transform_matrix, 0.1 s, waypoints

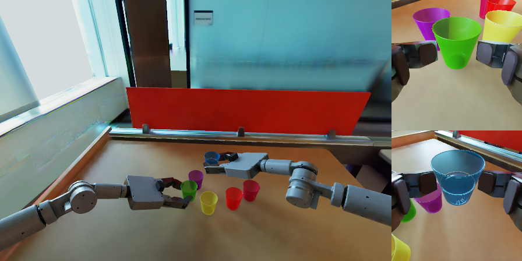R 795 -77 145, 64 62 -46, 69 -73 -3, 56. L 678 45 54, 42 -77 -48, -88 -47 -3, 50. Base. Camera 53 0 755, 87 0 -50, 1 -100 0
right matrix: 0.352 0.685 0.638 0.795 0.292 -0.727 0.621 -0.077 0.889 -0.032 -0.456 0.145; gripper: 0.056
left matrix: 0.197 -0.885 0.423 0.678 -0.435 -0.465 -0.771 0.045 0.878 -0.032 -0.477 0.054; gripper: 0.050
base: 0.000 0.000 0.000

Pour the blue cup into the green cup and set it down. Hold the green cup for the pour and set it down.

right matrix: 0.368 0.651 0.663 0.791 0.277 -0.758 0.591 -0.073 0.888 -0.034 -0.459 0.146; gripper: 0.030
left matrix: 0.192 -0.886 0.422 0.677 -0.438 -0.462 -0.771 0.045 0.878 -0.036 -0.477 0.053; gripper: 0.031
